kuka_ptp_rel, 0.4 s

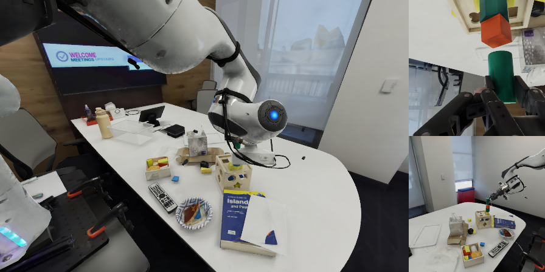R joints -73 50 46 -103 38 146 -115, 662 -263 287, 62 52 -59, -63 77 1, 30. Camera 114 -529 591, 70 57 -43, 63 -77 -1

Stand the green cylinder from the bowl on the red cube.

PTP_REL {A1 0.14, A2 0.88, A3 -0.20, A4 0.23, A5 -0.12, A6 0.36, A7 -0.53}
GRIP(0.0)
